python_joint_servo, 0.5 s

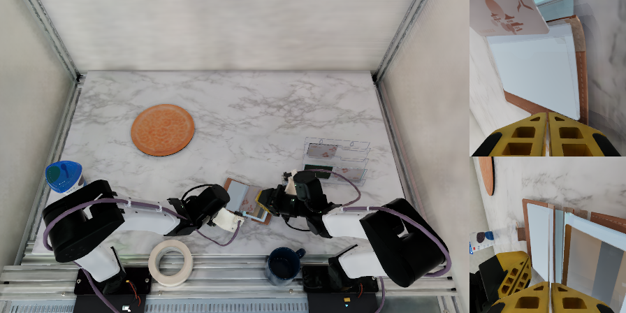R joints 29 78 12 28 -31 66, 219 -91 39, 36 76 -54, -21 -50 -84, 0. L joints -59 93 34 8 -20 72, 229 19 18, 58 -35 -73, -60 43 -68, 0. Camera -164 -6 944, 51 -2 -86, -1 -100 1
right.servo_j([0.509, 1.362, 0.212, 0.487, -0.536, 1.155])
right.gripper.move(0.000)
left.servo_j([-1.028, 1.624, 0.599, 0.147, -0.351, 1.255])
left.gripper.move(0.000)

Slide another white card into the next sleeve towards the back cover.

right.servo_j([0.508, 1.383, 0.197, 0.520, -0.535, 1.156])
left.servo_j([-1.033, 1.668, 0.603, 0.140, -0.333, 1.258])
